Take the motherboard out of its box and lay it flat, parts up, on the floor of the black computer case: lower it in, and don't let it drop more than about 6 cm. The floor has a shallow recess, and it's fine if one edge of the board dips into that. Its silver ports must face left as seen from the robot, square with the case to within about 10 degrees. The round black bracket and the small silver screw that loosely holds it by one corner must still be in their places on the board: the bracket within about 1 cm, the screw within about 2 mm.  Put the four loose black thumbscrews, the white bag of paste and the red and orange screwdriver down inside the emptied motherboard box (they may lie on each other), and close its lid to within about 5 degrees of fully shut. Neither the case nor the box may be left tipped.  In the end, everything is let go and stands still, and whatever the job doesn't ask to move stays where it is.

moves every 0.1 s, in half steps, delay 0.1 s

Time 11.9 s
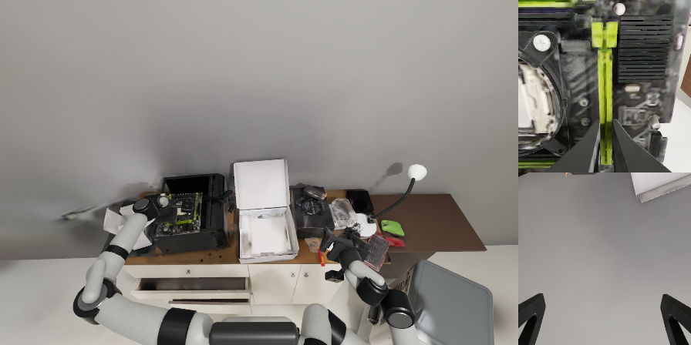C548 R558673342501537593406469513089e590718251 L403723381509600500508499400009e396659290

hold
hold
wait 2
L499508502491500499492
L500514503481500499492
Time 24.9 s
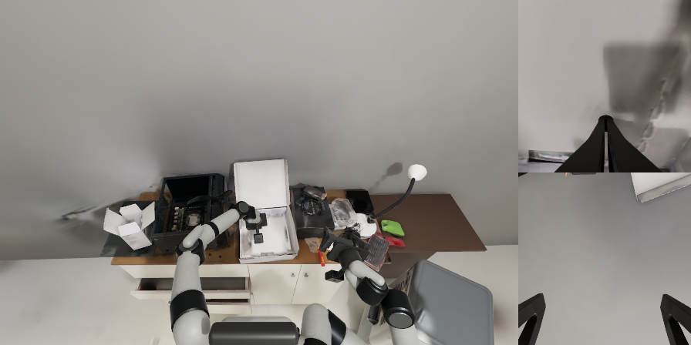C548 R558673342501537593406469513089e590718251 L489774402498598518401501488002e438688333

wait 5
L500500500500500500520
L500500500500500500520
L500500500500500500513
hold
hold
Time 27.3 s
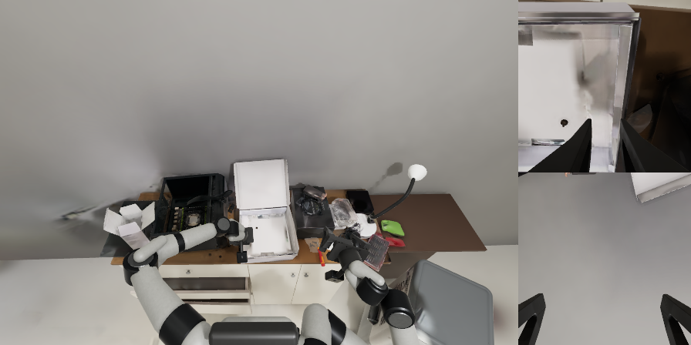C548 R558673342501537593406469513089e590718251 L472755372500597522400501494021e410665312

L365520465506494502500
L362528480503496502500
L373534492
L379538497
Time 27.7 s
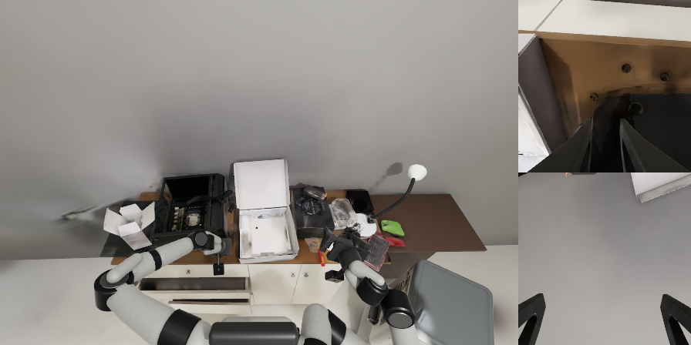C548 R558673342501537593406469513089e590718251 L445759366499596527400501494021e401662298

L416550501
L444558509
L477554511
L496546512
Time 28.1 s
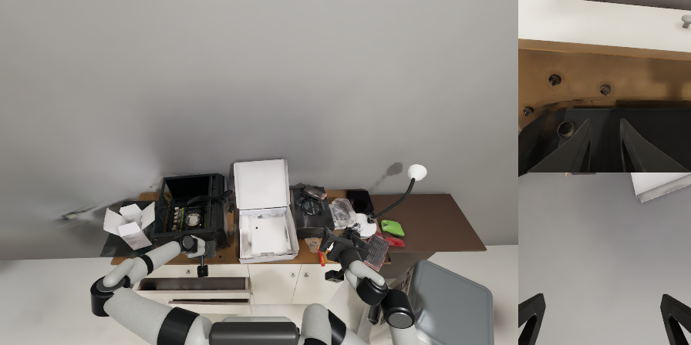C548 R558673342501537593406469513089e590718251 L432769367498597526400500492021e399665296

L503524510
L500508507
L498498506
L498498506
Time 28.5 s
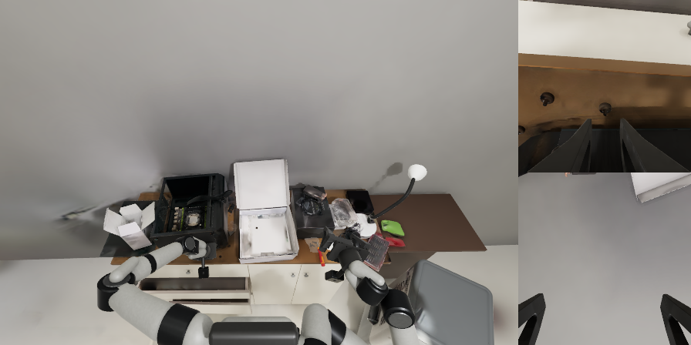C548 R558673342501537593406469513089e590718251 L432774367498597525400500492021e399668299

L498498506
L498498506
L498498503
L498498503
hold
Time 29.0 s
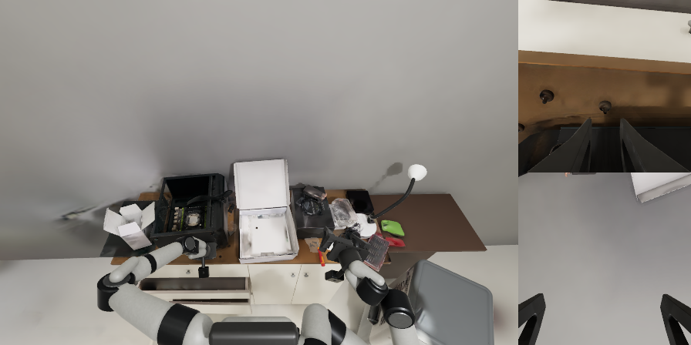C548 R558673342501537593406469513089e590718251 L432773368498597525400500492021e399668299

L499510509
L500520514
L502526511
L505524503
L504518501
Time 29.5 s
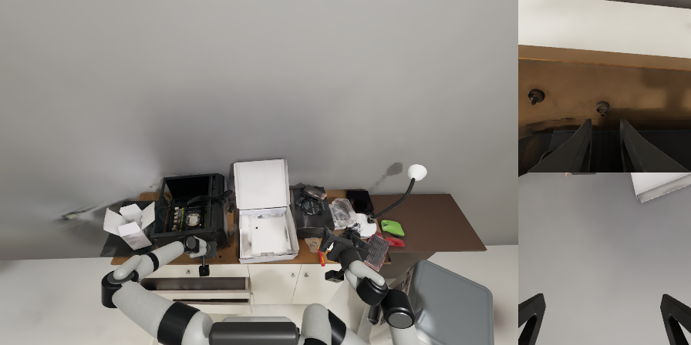C548 R558673342501537593406469513089e590718251 L431777370498597526400500492021e400670302

L502514501
L501512498
L501510498
L501506498
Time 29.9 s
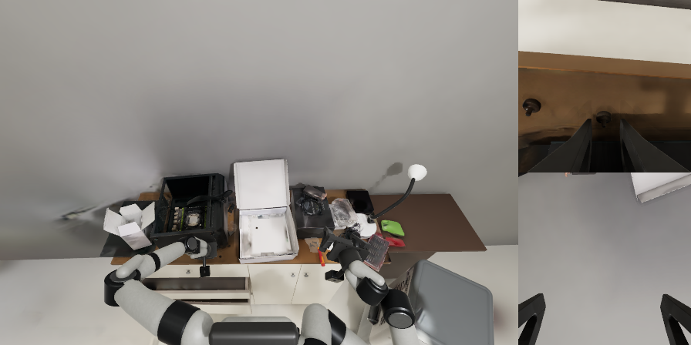C548 R558673342501537593406469513089e590718251 L432779371498597526400500492021e400672303

L501506498
L501504498500500500479
L501502498500500500479
L501502498500500500492
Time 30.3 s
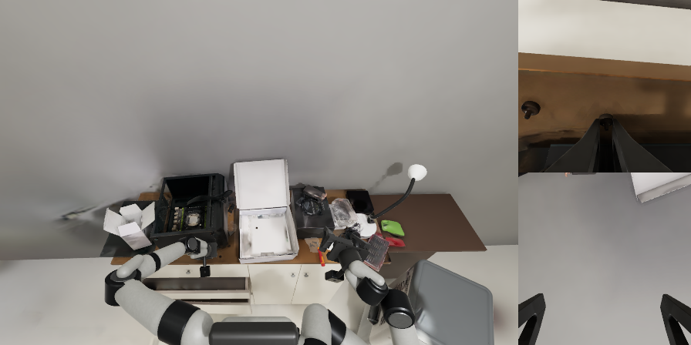C548 R558673342501537593406469513089e590718251 L432779371498596526400501491002e400672303

L499504494
L501504496
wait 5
L499486494500500500506
L500472490
L507446483
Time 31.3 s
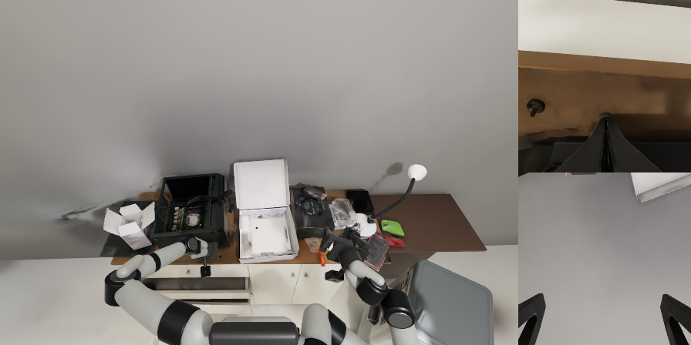C548 R558673342501537593406469513089e590718251 L433779369500597526400502492002e400671302

L509422487
L539424491
L561438494
L591442494
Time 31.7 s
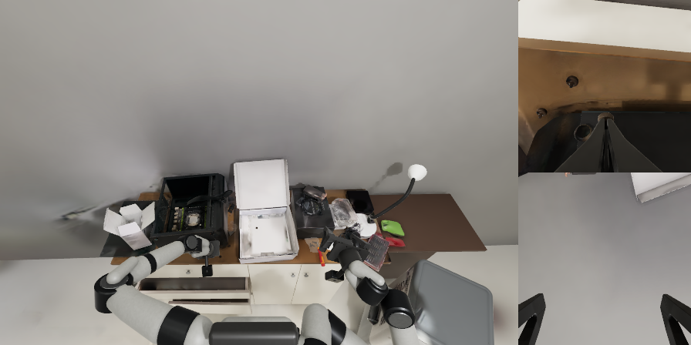C548 R558673342501537593406469513089e590718251 L438767367499597526400501491002e400665298

L613436500
L616440517500502500500
L606448537
L588464566499500502500
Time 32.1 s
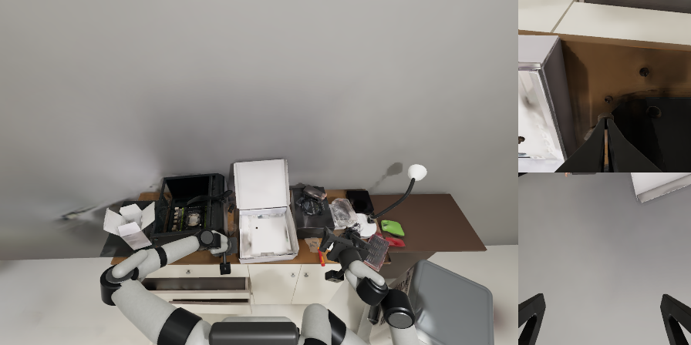C548 R558673342501537593406469513089e590718251 L459757367499597524400501491002e404663304

L578478583494498501500
L574486602493498500500
L573502597488500499500
L564514583491500499500
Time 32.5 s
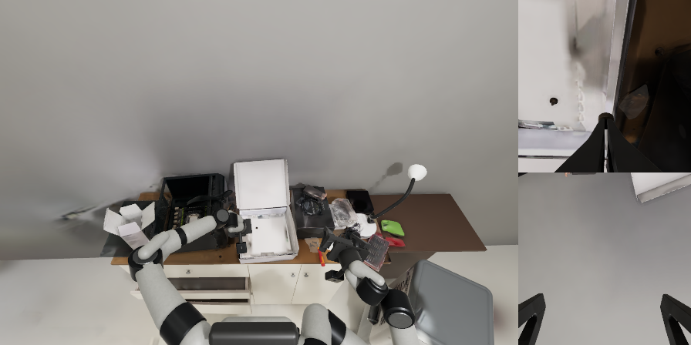C548 R558673342501537593406469513089e590718251 L475753389498598521401500488002e417670320

L555522564494502498500
L537550541496504499500
L521570532
L511580515
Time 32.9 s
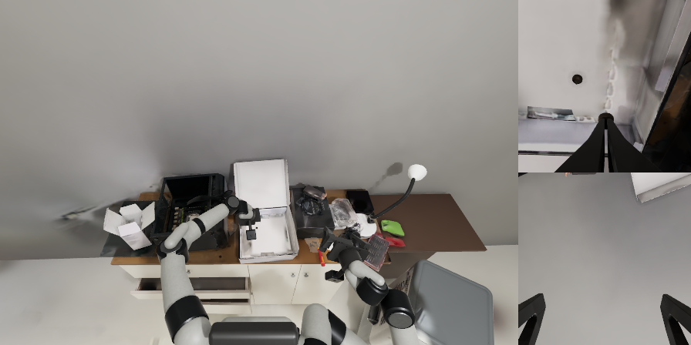C548 R558673342501537593406469513089e590718251 L481762400497598519401500487002e429679329

L511578508
L511550505
L510528503
L510506503
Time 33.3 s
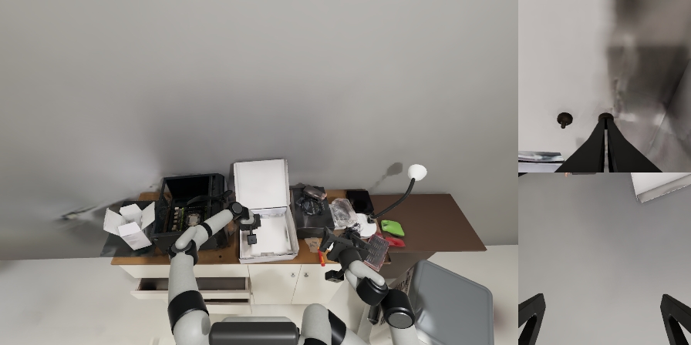C548 R558673342501537593406469513089e590718251 L481774401497598518401500488002e433687331

L509500501
L506498499
L506498499
L506498499
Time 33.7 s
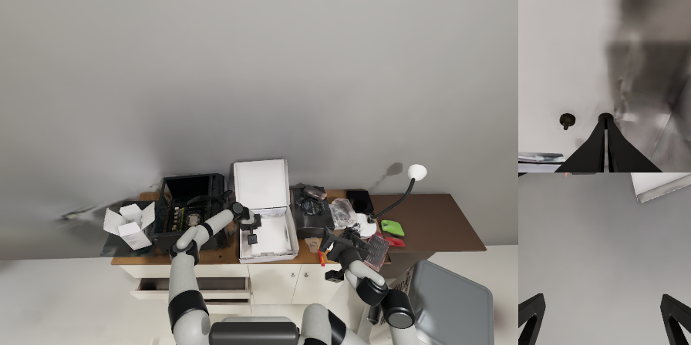C548 R558673342501537593406469513089e590718251 L482774402498598518401500488002e433687331

L503498500
hold
hold
hold
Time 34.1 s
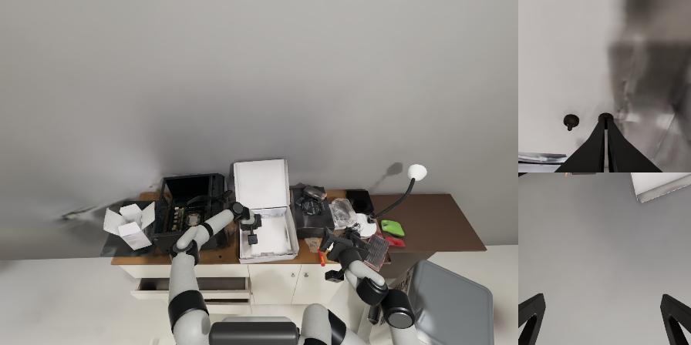C548 R558673342501537593406469513089e590718251 L482774401499598518401501488002e433688331

L499500502499500502520
L499500502499500502520
L500498500500498500513
hold
hold
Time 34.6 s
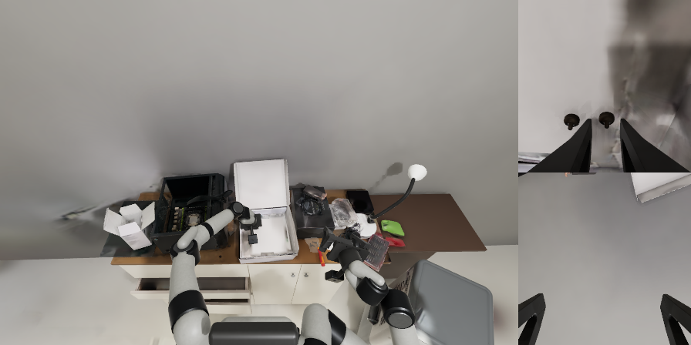C548 R558673342501537593406469513089e590718251 L483774401499598518401501489021e434688332

L496500502
L496500502
L496486499
L498474496
L495442494
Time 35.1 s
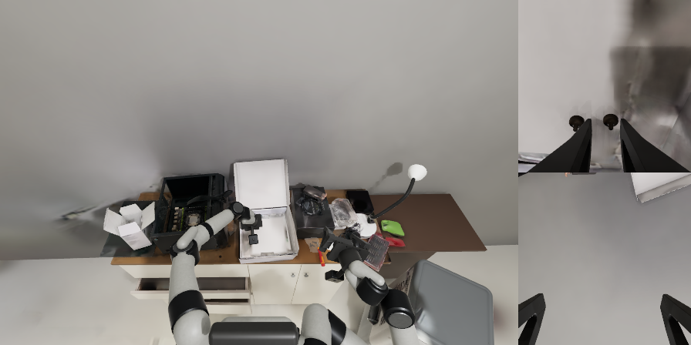C548 R558673342501537593406469513089e590718251 L484773400500599516401502488021e432685331

L494412491
L484410481
L474424471505502503500
L457454447505502503500
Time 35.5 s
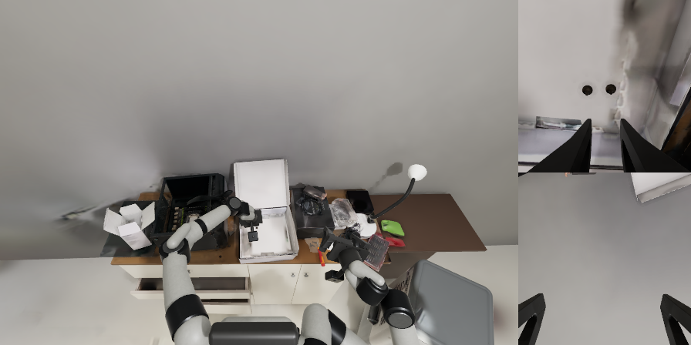C548 R558673342501537593406469513089e590718251 L483757395500598517401502490021e426676326

L449472434508500503500
L439484414508500503500
L434490403509500501500
L429498410510502500500
